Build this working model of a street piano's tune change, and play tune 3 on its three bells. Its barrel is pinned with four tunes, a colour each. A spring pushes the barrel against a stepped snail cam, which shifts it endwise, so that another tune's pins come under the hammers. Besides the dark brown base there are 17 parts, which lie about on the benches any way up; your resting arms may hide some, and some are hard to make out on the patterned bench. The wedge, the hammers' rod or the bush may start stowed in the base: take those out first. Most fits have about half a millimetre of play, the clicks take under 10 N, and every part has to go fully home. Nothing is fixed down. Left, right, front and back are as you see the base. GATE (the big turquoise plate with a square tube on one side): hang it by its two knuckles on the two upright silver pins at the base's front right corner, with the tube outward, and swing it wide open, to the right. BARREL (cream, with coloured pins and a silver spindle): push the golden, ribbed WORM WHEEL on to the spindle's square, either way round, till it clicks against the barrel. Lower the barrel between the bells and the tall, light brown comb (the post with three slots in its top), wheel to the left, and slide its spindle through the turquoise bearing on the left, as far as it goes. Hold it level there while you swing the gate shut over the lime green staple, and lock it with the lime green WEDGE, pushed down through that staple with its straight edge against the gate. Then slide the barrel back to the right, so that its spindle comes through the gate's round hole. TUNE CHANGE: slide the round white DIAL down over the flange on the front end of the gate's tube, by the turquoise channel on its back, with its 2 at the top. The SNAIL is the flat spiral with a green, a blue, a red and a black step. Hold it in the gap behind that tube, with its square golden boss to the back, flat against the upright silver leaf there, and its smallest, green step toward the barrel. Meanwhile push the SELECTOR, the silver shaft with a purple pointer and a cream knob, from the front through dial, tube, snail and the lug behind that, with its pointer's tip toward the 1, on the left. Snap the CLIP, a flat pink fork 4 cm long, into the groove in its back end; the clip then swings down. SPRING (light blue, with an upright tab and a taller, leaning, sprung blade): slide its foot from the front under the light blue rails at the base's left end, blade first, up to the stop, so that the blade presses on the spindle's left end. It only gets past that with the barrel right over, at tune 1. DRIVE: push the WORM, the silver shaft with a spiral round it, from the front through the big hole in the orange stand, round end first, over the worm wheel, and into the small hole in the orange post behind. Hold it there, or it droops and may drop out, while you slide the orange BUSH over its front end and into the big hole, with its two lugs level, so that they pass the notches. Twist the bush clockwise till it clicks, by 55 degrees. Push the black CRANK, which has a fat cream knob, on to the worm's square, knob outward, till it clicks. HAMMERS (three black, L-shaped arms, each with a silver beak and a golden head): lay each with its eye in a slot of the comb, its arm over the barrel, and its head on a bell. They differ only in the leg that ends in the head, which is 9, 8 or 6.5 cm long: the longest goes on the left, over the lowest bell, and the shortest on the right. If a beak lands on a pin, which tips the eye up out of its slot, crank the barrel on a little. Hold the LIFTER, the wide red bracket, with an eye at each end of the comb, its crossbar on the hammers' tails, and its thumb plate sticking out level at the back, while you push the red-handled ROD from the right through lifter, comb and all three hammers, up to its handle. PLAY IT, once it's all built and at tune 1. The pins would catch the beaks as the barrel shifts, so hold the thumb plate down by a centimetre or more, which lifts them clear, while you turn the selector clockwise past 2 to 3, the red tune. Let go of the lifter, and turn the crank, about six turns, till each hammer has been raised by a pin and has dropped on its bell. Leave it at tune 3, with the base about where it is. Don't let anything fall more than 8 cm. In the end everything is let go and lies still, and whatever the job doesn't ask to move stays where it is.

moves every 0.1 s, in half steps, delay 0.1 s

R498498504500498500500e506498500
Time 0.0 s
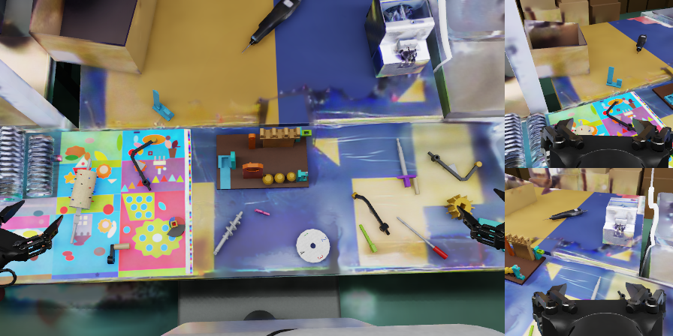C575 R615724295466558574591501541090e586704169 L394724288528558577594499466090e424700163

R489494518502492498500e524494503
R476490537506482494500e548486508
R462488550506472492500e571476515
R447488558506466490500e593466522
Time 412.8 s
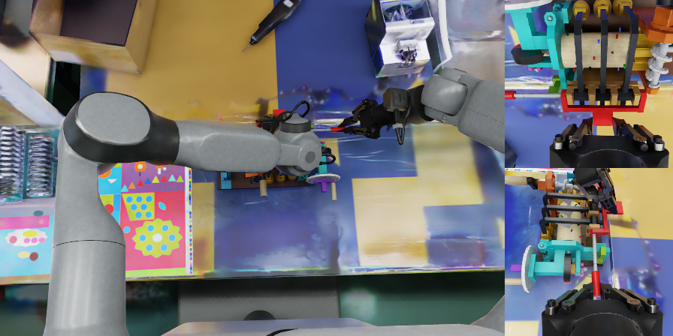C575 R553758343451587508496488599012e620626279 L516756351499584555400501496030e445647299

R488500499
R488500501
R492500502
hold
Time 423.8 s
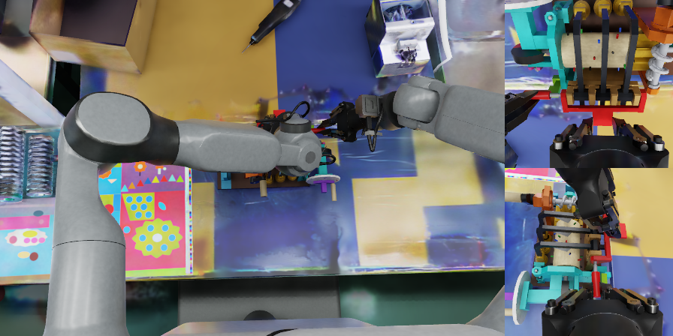C575 R540758343452587511496485599012e616627282 L516756351499584554400501496030e445647299

R478500501482496499490
R476500501482498501490
R478500499488498501490
R478500501502498502490
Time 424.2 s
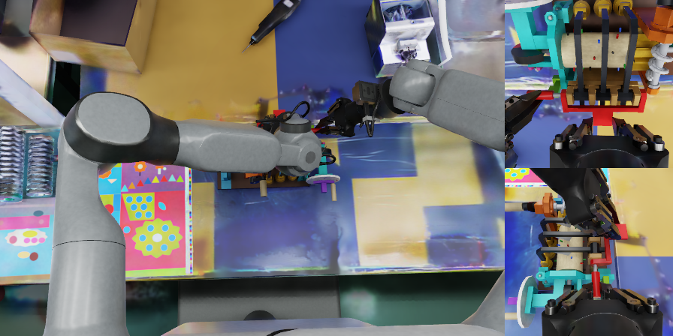C575 R538758342452588501496497600012e613627285 L516756351499584554400501496030e445647299

R478500499512498501490
R482498499514498503490
R482498499516498503490
R482498499520498503490
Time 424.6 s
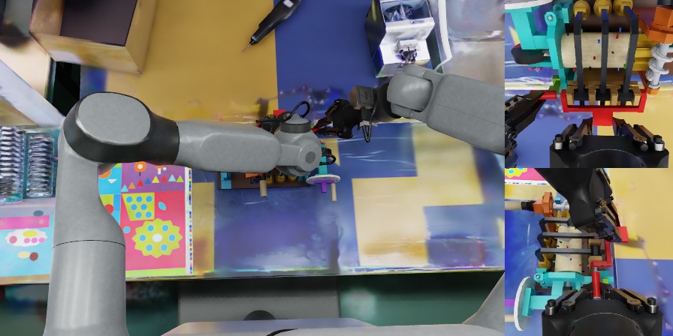C575 R537758343452588506495490599012e613627285 L516756351499584554400501496030e445647299

R482498497504500502490
R482498497486500503490
R486500499490498502490
R486500499
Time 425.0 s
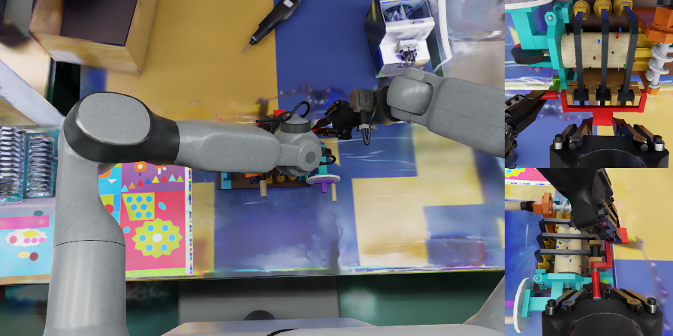C575 R537758343452587507496490599012e614627284 L516756351499584554400501496030e445647299

R486498499
R486498499
R486498499
R486498499
R486498499
R486498499
R486498499
R486498499
R486498499
R486498499
R486498499
R492500500
R498500500
R494498498
R490496498
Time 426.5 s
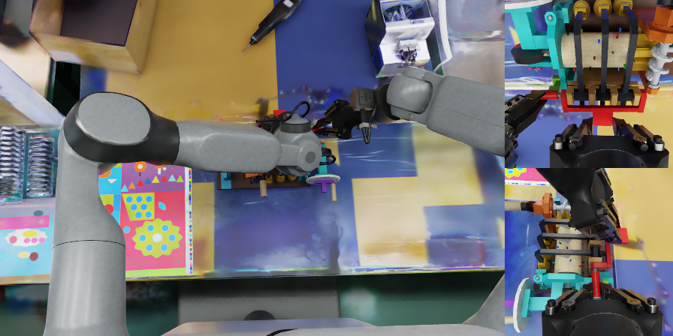C575 R537758343452587506495490599012e614627284 L516756351499584554400501496030e445647299

R486496497
R484494497
R484494497510498502490
R484494497518498503490
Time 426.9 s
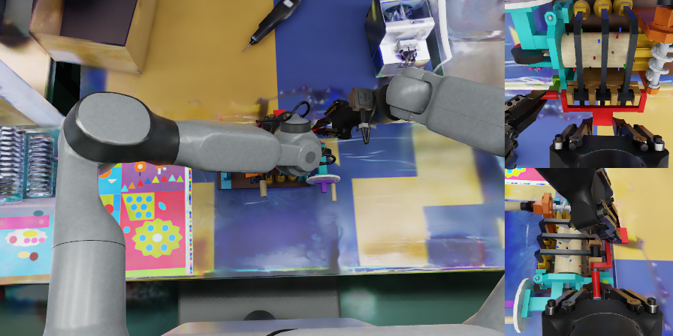C575 R537758343452588507495489599012e614627284 L516756351499584554400501496030e445647299

R484494495504498504490
R484494495486498503490
R486496497480498501490
R486496499480498501490
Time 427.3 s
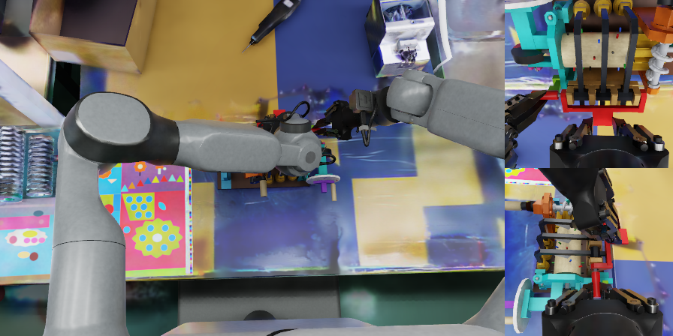C575 R537758342452587506496490599012e614627284 L516756351499584554400501496030e445647299

R484496499496498502490
R486498499514498503490
R490496498520498503490
R492496498520500503490
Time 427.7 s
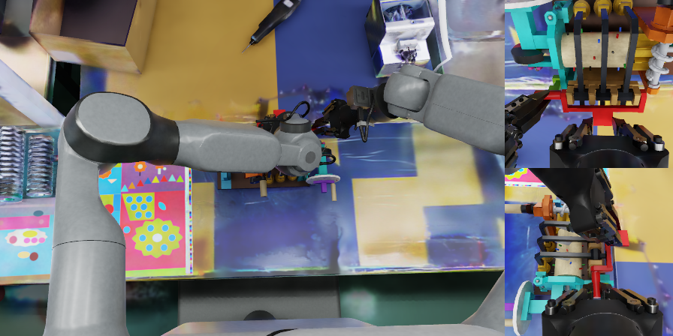C575 R536758343452587507495490599012e613627285 L516756351499584555400501496030e445647299

R494496498504500502490
R494498496486500501490
R494498498480498501490
R494498500478498501490
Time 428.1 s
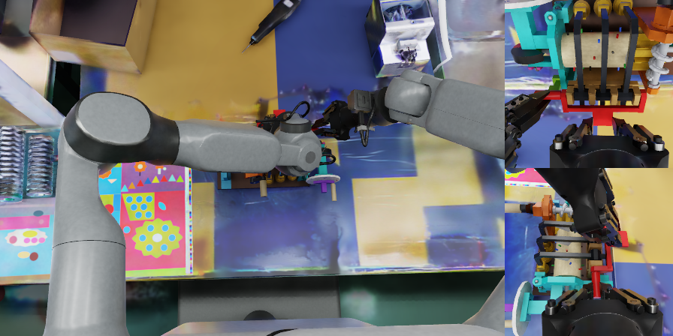C575 R536758342451587506495490599012e614627284 L516756351499584555400501496030e445647299

R494500500496498500490
R494500502514500501490
R494500498512500503490
R494498498
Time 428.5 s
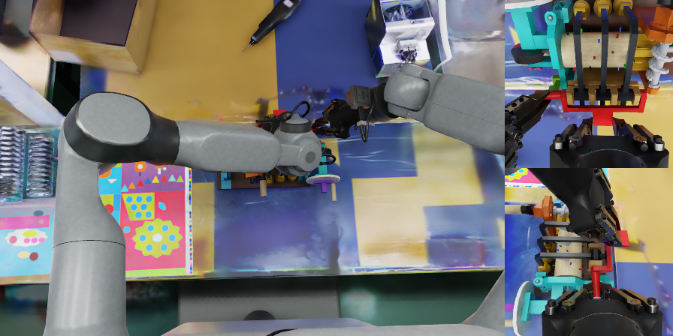C575 R536758343451587505495491599012e613628285 L516756351499584555400501496030e445647299

R494498498
R494498500
R494498500
R494498498
R494498498
R494498500
R494498500
R494498498
R494498498
R494498500
R494498500
R496500500
R498500500
R498500500500500500514
R498500500500500500512
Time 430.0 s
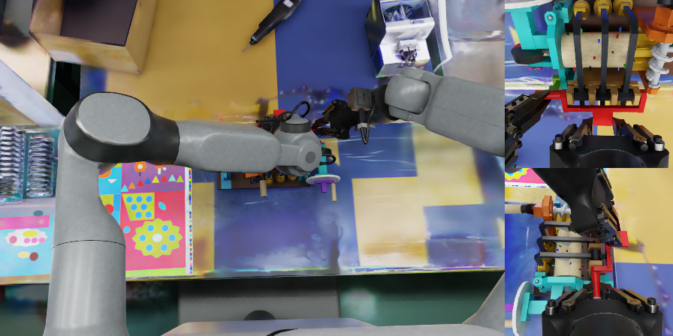C575 R536758343451587506495490599013e614628285 L516756351499584555400501496030e445647299

R498500500500500500509
R502502496
R504504496
R504504498
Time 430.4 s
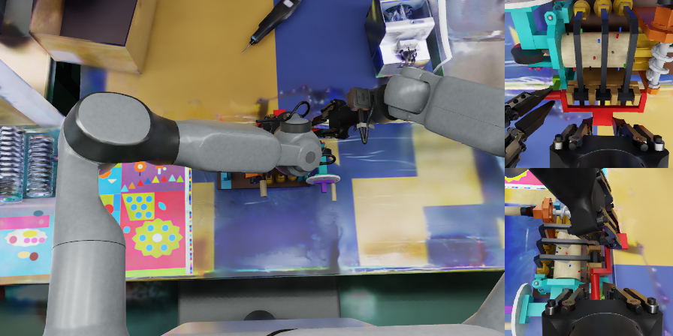C575 R535758343450587506495490599022e614627284 L516756351499584555400501496030e445647299

R504502500
R512488499
R520474497
R532458491498510500500 L500504500490500500490
R539450484496518500500 L500508500480500499490
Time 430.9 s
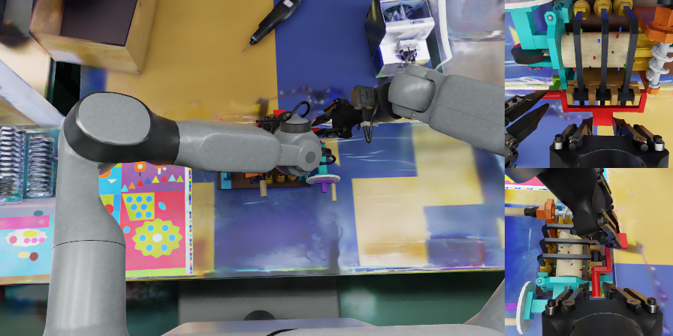C575 R537755342451587506496491599022e616626282 L516756351499585553400501496030e445647299

R531464475496528500500 L500508500476500499490
R523482473494536500500 L500508500476500499490
R518494463492536502500 L500508500478500499490
R516496467494536500500 L500508500478500499490
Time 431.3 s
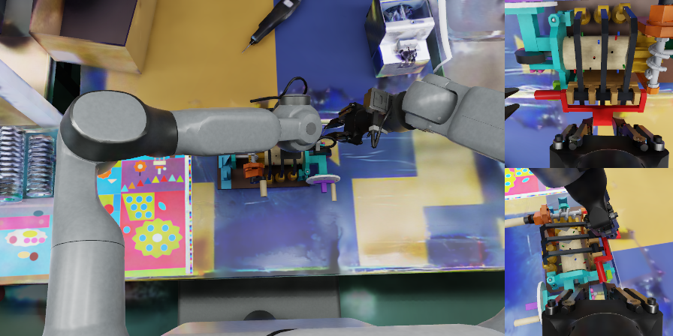C575 R543749337454588513517494598022e624622274 L516758351499592539400501496030e444647299

R514498467492536500500 L500510500476500499490
R508496466492534502500 L500510500476500499490
R507498468494536502500 L500506500486500499490
R506502466494536502500
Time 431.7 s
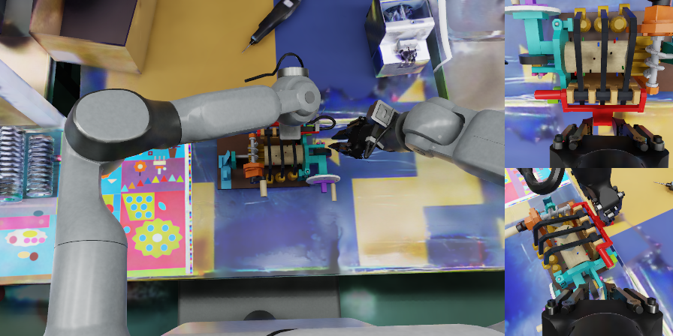C575 R547749331460589520543499590022e630624267 L516759351500597523400501496030e446647299

R502506462492536502500
R502508464492536500500e506502490
R500508464492534500500e500498498
R500510462492532500500
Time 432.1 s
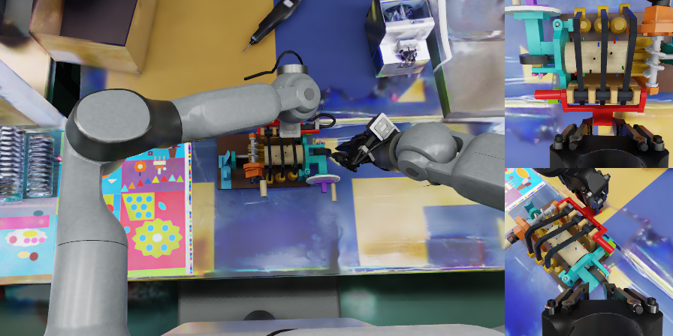C575 R548751325467591526567503575022e633626263 L516759351500597522400501496030e446648299

R498512464492534500500
R498514462492536500500
R494514462492534500500
R492516462492534500500e487508521
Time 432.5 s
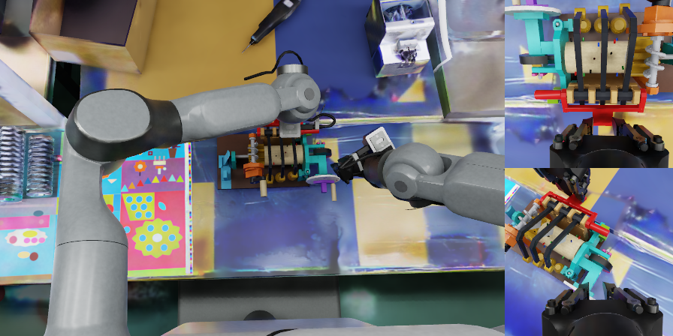C575 R549753319475592529584505554022e633628264 L516759351500597522400501496030e446648299

R488520463492534500500e481510527
R488522459492532500500
R486522463492530500500
R485520467492524500500
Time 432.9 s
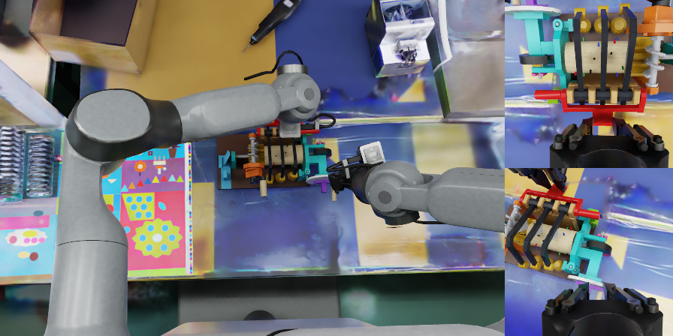C575 R548757312484594530595507529022e630630268 L516759351500597522400501496030e446648299

R485516475494518500500
R491508486496510500500
R493506488498508500500
R494508490498512500500
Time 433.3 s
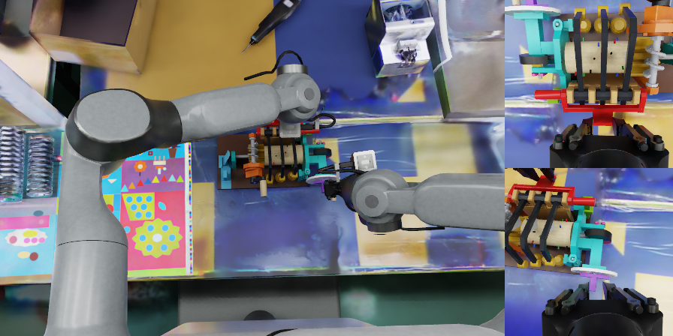C575 R547759309488595529598507517022e627633272 L516759351500597522400501496030e446648299

R493510484496510500500
R493506488498508500500
R492506490498508500500
R492506490498508502500
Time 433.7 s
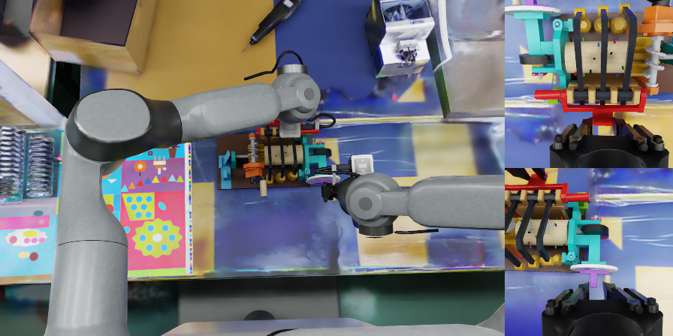C575 R546760307491595529599507509022e626635274 L516759351500597522400501496030e446648299

R494506492498508500500
R496506492
R494502496
hold
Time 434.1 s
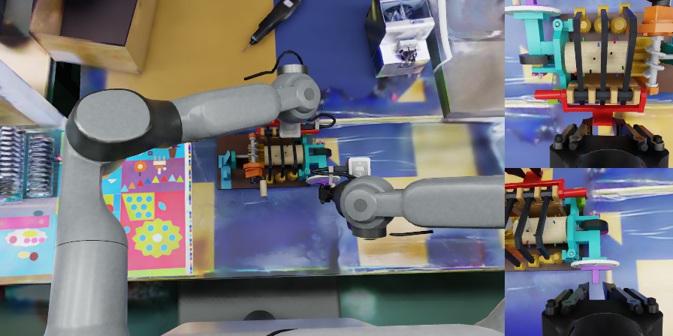C575 R545761305492596528600507505022e624636275 L516759351500597522400501496030e446648299

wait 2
R500518504
R498534508
R500540510
R500538506500500500500
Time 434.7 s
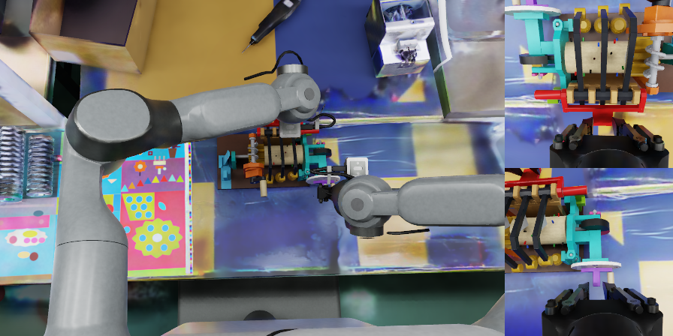C575 R545765307492596528600507504022e623638276 L516760351500597522400501496030e446648299

R502524504
R502518502
R500518504
R500514502
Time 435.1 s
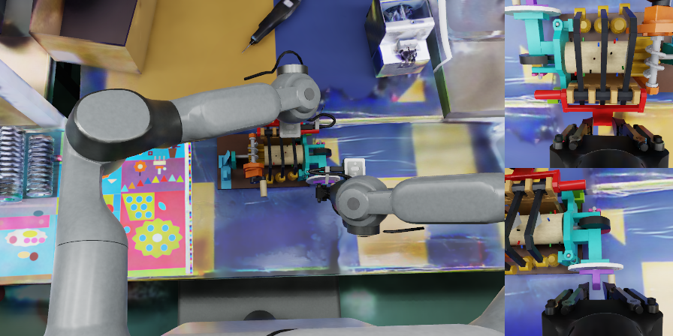C575 R545770308492596528600508504022e621640278 L516760351500597522400501496030e446648299

R500514502
R500514504
R500514502
R500508500
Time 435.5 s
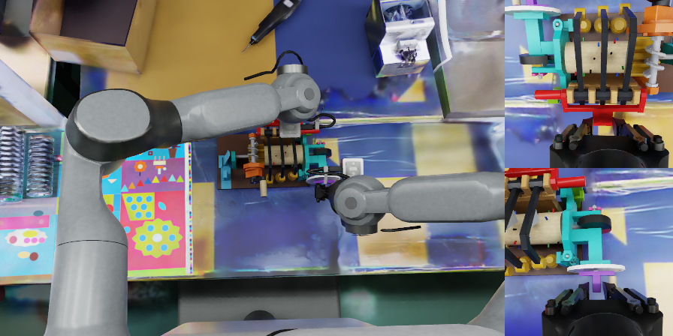C575 R544772308492596528600507504022e620642279 L516760351500597522400501496030e446648299

R500508500
R500510502
R500512504
R500512504
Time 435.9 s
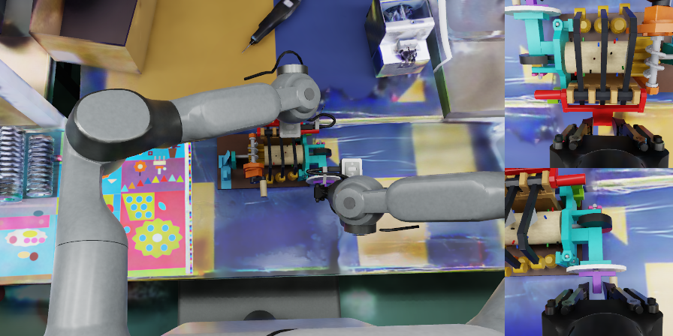C575 R544774309492596528600507504022e619643280 L516760351500597522400501496030e446648299

R500508502
R500504500500500500477
R500502500500500500477
R500502500500500500487
